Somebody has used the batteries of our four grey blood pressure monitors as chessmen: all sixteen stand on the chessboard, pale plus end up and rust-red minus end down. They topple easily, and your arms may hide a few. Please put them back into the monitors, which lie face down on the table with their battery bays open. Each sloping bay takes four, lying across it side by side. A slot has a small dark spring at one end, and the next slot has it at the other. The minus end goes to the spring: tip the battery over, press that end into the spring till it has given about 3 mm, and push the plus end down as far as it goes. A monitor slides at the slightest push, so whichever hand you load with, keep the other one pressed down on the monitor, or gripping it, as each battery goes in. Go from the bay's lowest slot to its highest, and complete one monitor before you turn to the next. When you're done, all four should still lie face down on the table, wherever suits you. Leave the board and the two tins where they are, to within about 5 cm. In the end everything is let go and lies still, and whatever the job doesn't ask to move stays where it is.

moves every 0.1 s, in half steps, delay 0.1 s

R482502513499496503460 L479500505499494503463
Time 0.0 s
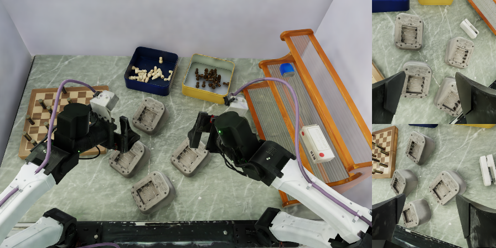C558 R523684360468554578592537512087 L466689365557545569582473450087

R465506524501492504460 L459502511501486504463
R424528541482472510460 L400504518505468521473
R391540556468454517460 L349502524512452535500
R384546571444444524460 L323496515515444543500
R385542570428438533471 L323492503513444544500
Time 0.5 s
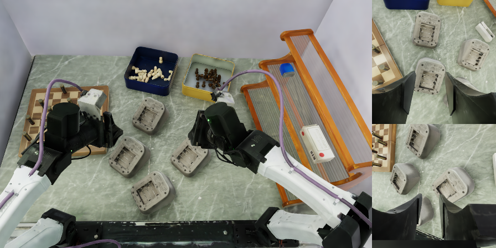C558 R515693366461565565591539516018 L453689368542548577591480463050

R399532582422446535492 L351494491508452536500
R413524589419456534500 L375496484502458528500
R421526601429468527500 L401496483501464519500
R430532607435476523500 L415492483502470511500
R427520623467484523500 L438490487503478508500
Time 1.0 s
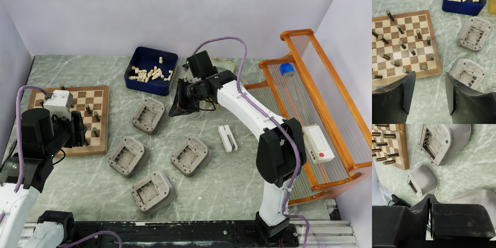C558 R497704392441577522580559510000 L428687367509547588600497491050

R421504642497490527500 L454492490503484505500
R450512586500492517500 L479496495501492504500
R474522530493494507500 L488496496
R495524496488494501500 L492498498
R495510503494494502500 L492496498
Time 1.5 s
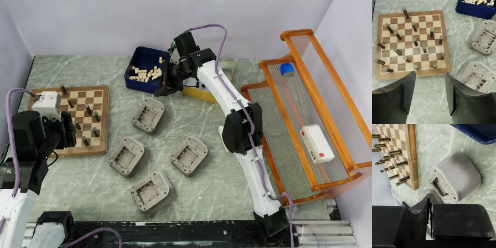C558 R485711413434573514575566509000 L422687366501547588600499500050

R491498511501494504500 L493494500
R496498505501496504500 L493494500
R503502491497496502500 L493494500
R503500491 L496494501
R501482494501496504500 L496494501
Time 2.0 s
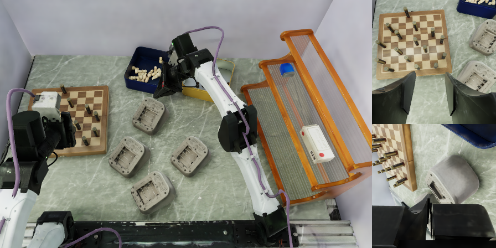C558 R484715415434574512575566508000 L422687366500547588600499500050

R498466501507496507500 L497494499
R498468501507496507500 L498494501
R500476500505498504500 L500494500
R501476502 L501494502
R502480503 L501494502
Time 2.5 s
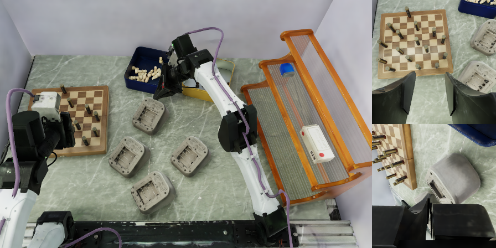C558 R484714414432573511574567510000 L421687366499547588600500501050

R502484503 L501494502
R502488503 L501494502
R501492502 L501496502
R498494501 L501494502
L500494500
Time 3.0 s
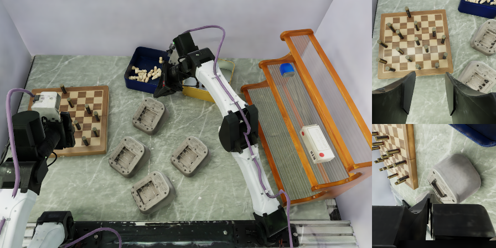C558 R484712415432572512573567511000 L421687366499547588600500501050

L500494500
R501506497 L500496500
R502512496 L500496500
R502512496
R502512496
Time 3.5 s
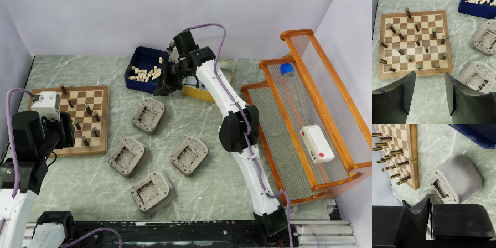C558 R484710415431571513573568512000 L421686366499547588600500501050

R502510496
R502510496
R501510497
R501510497
R499508498
R500508500
hold
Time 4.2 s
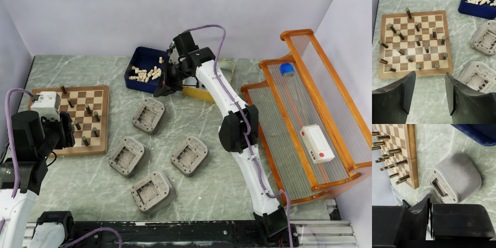C558 R484711415432572512573567511000 L421686366499547588600500501050

hold
L502504511507502500479
L505508521516502499479
L510520542536504499484
L517538559553506500500
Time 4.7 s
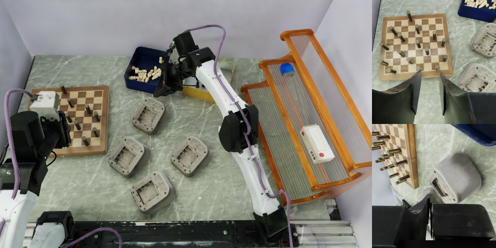C558 R484711415432572512573567511000 L421685367499543590600500501030

L521572556550508499500
L524578549548510499500
L524584535530510498500
L524592520514510500500
L522576511502510499500
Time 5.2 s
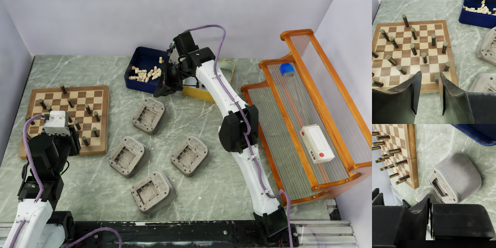C558 R484711415432572512573567511000 L422707373499527596600500501029

L522564504496510501500
L518536502500508500500
R500504500 L518522497503508501500
R500504500 L517516496503508501500
R500504500 L515516494500508500500
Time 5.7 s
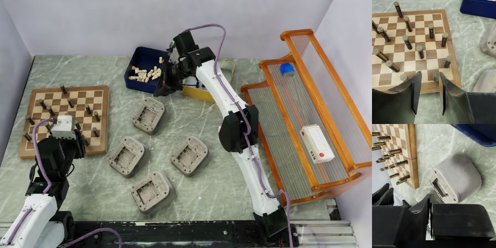C558 R484711415432572513573567511000 L422713374500530596600500500029

R499506498 L514518493500508500500
R499504498 L516520491498508501500
R500504500 L514518493497506499500
R500504500 L511510495
R500504500 L504502499
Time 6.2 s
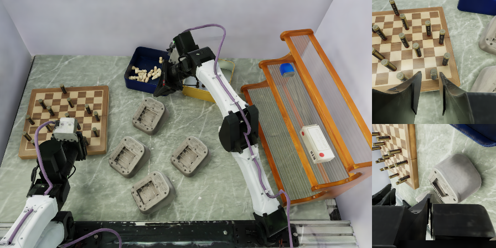C558 R484711415432572513573567511000 L424715373503530595600500497029

R499504498
R500504500
R500504500
hold
hold
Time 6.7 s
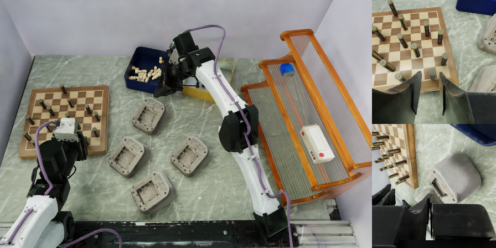C558 R484711415432572512573567511000 L424715373504530595600500496029

L503508505499502498500
L506514508
L506526513494502499500
L506536515492502498500
L504528512492502498500
L501518509494500499500
L502502506
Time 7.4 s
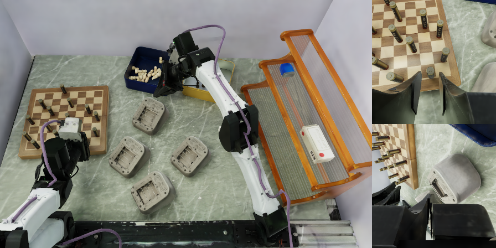C558 R484711415432572512573567511000 L425722374505537593600499495029

L500492507
L499494506
L501496504
L499496503
L499496503
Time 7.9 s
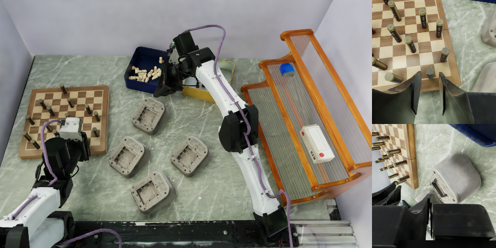C558 R484711415432572513573567511000 L425722375505536593600499495029

L498496504
L498496504
L498496504
L499494503
L498494504
L499494503
L499494503
L499494503
L499494503
L499494503
L499494503
L499494503
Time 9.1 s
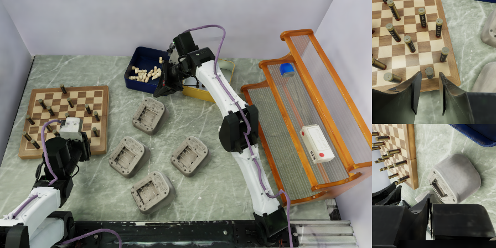C558 R484711415432572513573567511000 L426722375505537593600499495029

L499494503
L499494503
L499494503
L499496503
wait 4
L499500498500500500471
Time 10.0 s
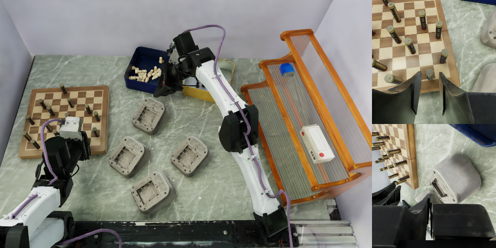C558 R484711415432572513573567511000 L426722375505536593600499495029

L500500500500500500471
L500500500500500500481
L500502500500502500487
L500502500500502500487
L500502500500500500487
R500502500489510502500 L498502489492502506490
R500504500479520505500 L495500479482504510490
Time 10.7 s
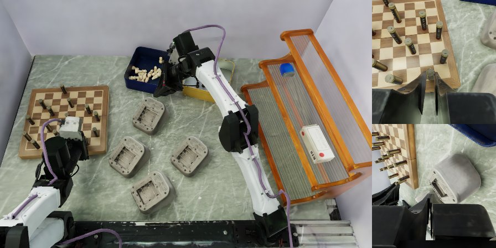C558 R484711415432572513573567510000 L425721375505536593600499495014

R500512500464534508500 L489476466462518541490
R500512500456544511500 L485458457443534569490
R502504503457548512500 L496452466435552586490
R502492511464550515500 L508472470431564594490
R500482517475542517500 L522518472429572590490
